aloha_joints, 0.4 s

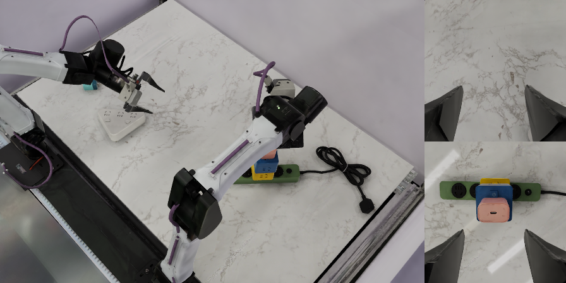R joints -3 107 116 -75 -29 -44, 405 -261 245, 38 48 -79, 76 -65 -3, 66. L joints -21 75 43 -2 34 60, 325 109 149, 44 -76 -47, -82 -14 -55, 68. Camera -149 -602 1175, 40 40 -83, 71 -70 0
[-0.362, 1.309, 0.751, -0.038, 0.588, 1.041, 0.79, -0.057, 1.861, 2.028, -1.310, -0.501, -0.768, 0.77]

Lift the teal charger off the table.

[0.075, 1.160, 0.732, -0.535, 0.672, 1.136, 0.79, -0.065, 1.877, 2.053, -1.358, -0.486, -0.781, 0.76]
